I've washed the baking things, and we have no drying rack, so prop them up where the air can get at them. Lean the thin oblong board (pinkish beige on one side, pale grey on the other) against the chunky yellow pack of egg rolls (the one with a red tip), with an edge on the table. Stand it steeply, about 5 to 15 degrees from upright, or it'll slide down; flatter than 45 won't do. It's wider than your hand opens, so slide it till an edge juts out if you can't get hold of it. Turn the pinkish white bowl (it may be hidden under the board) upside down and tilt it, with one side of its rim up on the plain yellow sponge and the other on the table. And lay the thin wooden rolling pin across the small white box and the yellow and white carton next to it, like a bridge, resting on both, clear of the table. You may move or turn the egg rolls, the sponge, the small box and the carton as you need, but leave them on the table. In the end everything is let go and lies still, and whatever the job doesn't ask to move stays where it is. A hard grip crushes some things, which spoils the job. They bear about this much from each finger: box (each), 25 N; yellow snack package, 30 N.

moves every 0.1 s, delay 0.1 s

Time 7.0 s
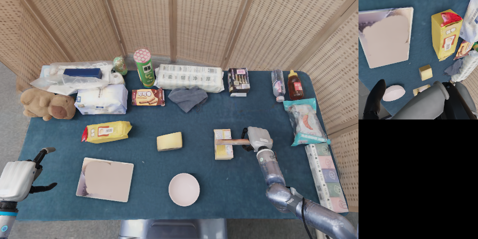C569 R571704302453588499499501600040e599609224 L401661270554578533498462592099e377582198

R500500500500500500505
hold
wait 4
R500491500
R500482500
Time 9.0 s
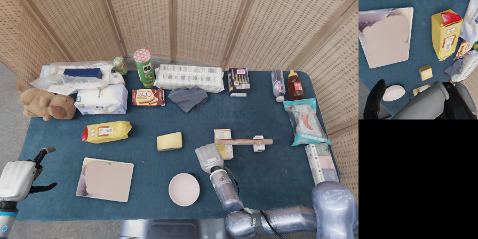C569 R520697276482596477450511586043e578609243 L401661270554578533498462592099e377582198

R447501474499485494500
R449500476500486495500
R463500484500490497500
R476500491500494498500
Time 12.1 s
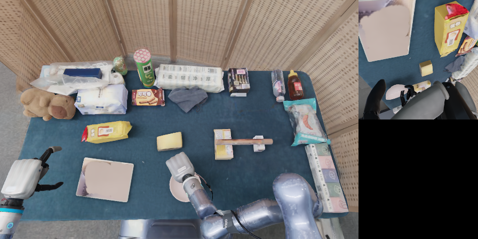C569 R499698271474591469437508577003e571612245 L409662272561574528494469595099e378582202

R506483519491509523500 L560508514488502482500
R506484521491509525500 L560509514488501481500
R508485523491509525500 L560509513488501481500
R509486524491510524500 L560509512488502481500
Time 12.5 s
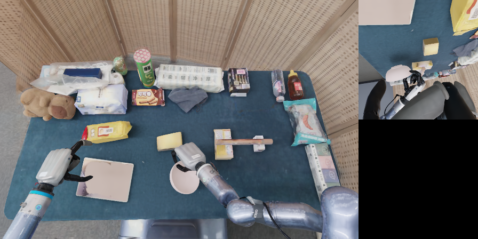C569 R501691279439570463447498585003e588612234 L434666277579559516490487599097e380585212

R509485524491510525500 L560508513488502481495
R508485524491510525500 L560508513488502482495
R510486525490510525500 L561508513488502481500
R510484526491511526500 L560509513488501481500
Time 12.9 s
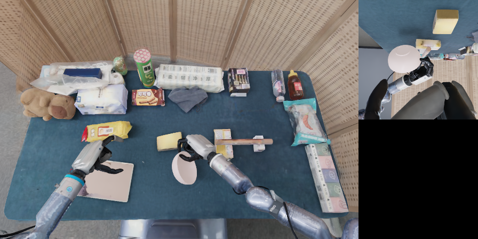C569 R503684288414537466460493591003e593626218 L458669282593537505492507599091e385592224

R511484527491512526500 L559509513488502482500
R511484526490511526500 L560509513488502482500
R510484524491510525500 L557508512489502483495
R510486523492510523500 L555508510489502484495
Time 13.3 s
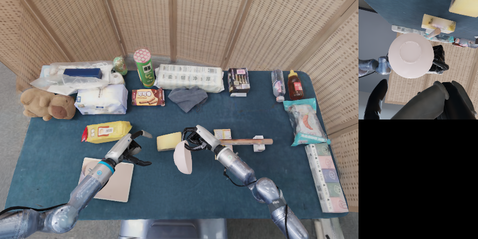C569 R505677297403498477477493597003e585642207 L482673287599512499498525597089e393601235

R507491516494507516500 L538505508492501489500
R505495511496505510500 L525503505495501492500
R502497505498502505500 L511502503498500496500
R501499502 L504501500
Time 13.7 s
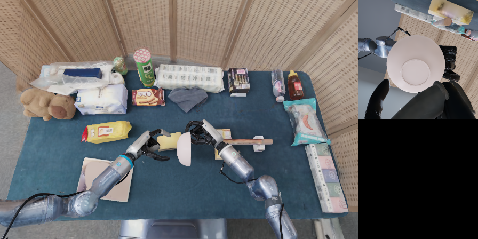C569 R507675302403480485486497599003e579646206 L493674290600500498502533594086e398607239

hold
hold
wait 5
L505500499
L510500499
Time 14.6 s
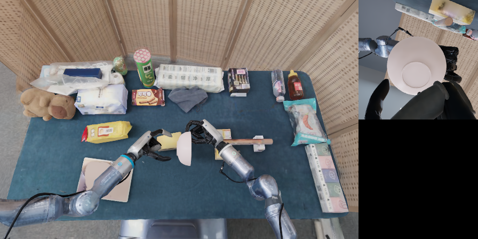C569 R507675302403480485486497599003e579646206 L494674290600500498502533594086e400608239

L514500498
L515501497
L511501497
L507501498
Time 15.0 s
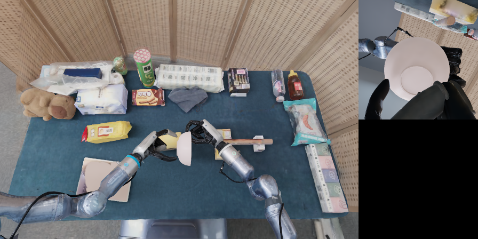C569 R507675302403480485486497599003e579646206 L499674289600500497502533595086e403610241

L503501499500501500460
L501501499500501500460
L499501500500500500460
R497499498 L500501499500500500460
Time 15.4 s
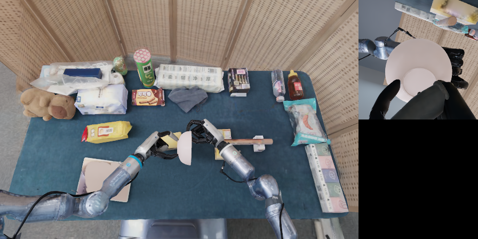C569 R508675303403480486486497599003e579646206 L500674289600500497503533595054e403610242

R498499498 L501501499500500500460
R498500498 L501500499499500500460
R498500498
R498499499
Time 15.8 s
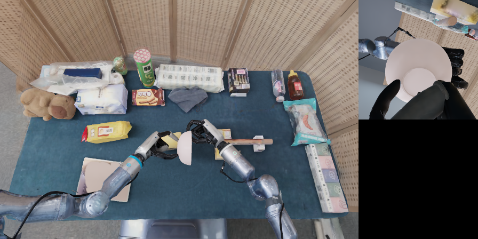C569 R508675303403480486486497599003e579646206 L500674289600500497503533594054e403610242

R498499499
R498499499
R498499499
R498499499
R498499499
R498499499
R498499499
R498499499
R498499499
R498499499
R498499499
R498499499500500500537
R498499499500500500537
R501500500500500500521
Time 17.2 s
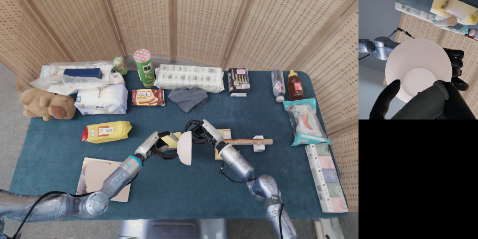C569 R507674302403480485486497599029e579646206 L500674289600500497503533594054e404610242

R502501501500500500506
R502501501
R502501502
R502501501
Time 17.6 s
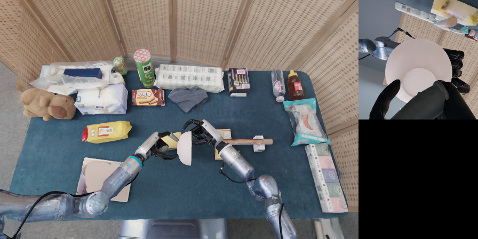C569 R507674302403480485485497599031e580645206 L500675289600500497503533594054e403610242

R512501501 L493500501
R523501501 L487500501
R541498498500501493505 L483502501505503506490
R553494493500502487505 L484504500509506511490
R556487485500501476508 L491506498514510516490
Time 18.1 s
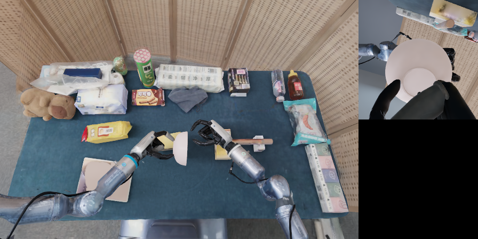C569 R522673301402488486486498599032e590634204 L495675289599507493505528596054e402607242

R554482478500500467508 L496507498517512521490
R550478476501499465510 L500506498519513522490
R544482474500498467508 L499506499519513522490
R532488480499499476507 L499507499518513523490
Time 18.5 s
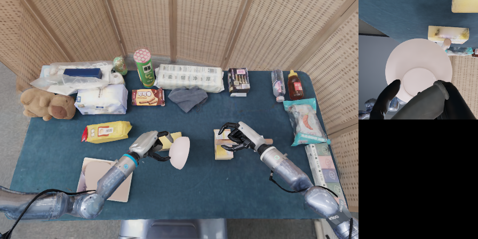C569 R544665292407534486487506599041e608601204 L494678288589542481519504598054e406603246

R522493487499500484505 L500506498518513522490
R509498493500499493500 L499507499518512522490
R504499499 L500508498518513522490
L501507497518513522490
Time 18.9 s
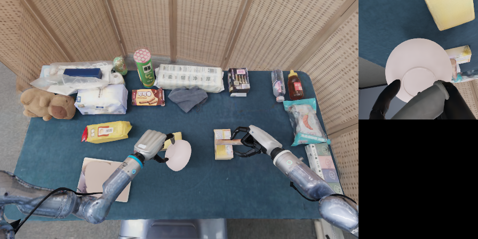C569 R549664288412546484487509599042e608582207 L494681287565574481540488591054e415600251

R502498502 L500507497518513522490
R502499502 L501508496518513521490
R502499502 L500508497518513522490
R502499502 L501508497518513522490
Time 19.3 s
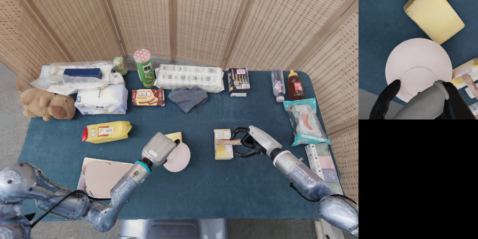C569 R549663288412546485487509599042e609582206 L494684286534594495562481576054e425601255

L500508498518512521490
L499518498518512521490
L499525500518512521490
L500523499513509516490
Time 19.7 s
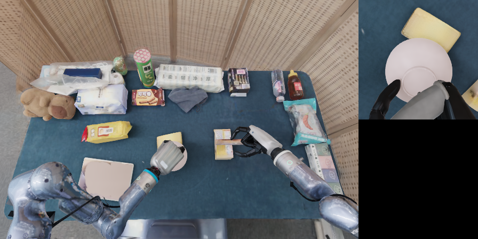C569 R549663288412546485487508599042e609582206 L494691285504598518580486558054e436606256

L501516500508506510490
L499508502504503505490
L498503501
hold
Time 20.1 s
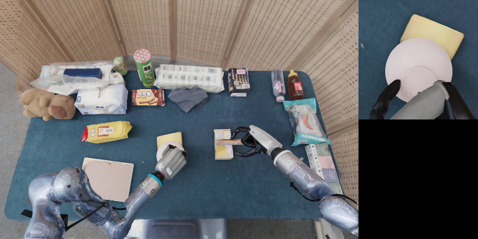C569 R549663289412546485487508599042e609582206 L494695285497597524585489552054e441611254

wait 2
L500505501
L501510501
L500512499499500499490
L500510499
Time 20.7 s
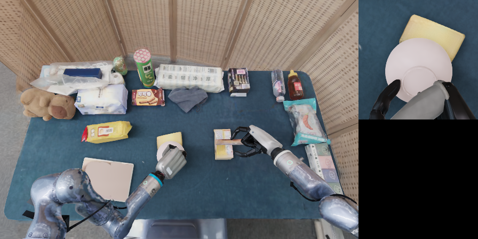C569 R549663289412546485487508599042e609582206 L494698285498597524584489552054e441612254

L499505500
hold
hold
hold
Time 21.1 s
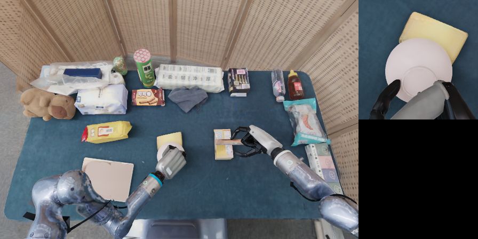C569 R549663289412546485487508599043e609582206 L494699286498597524584489552054e441614253

L500501499500500500525
L500500500500500500525
L500500500500500500520
L500500500500500500506
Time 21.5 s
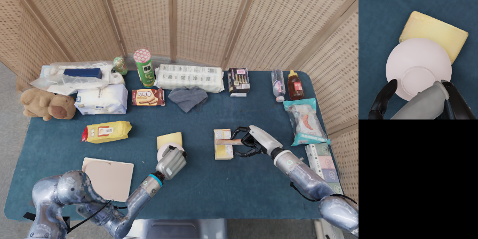C569 R549663289412546485487508599043e609582206 L494699285498597524584489552065e441614253

hold
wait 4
L500491498
L500482496
L487481495496496497500
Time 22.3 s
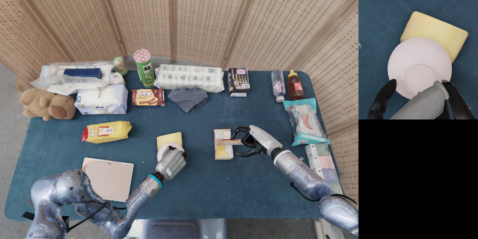C569 R549663289412546485487508599043e609582206 L494696284498597524585489552066e438611254

L473484494491492494500
L454496496486487491500
L443507497482484489500
L436513496480483489505
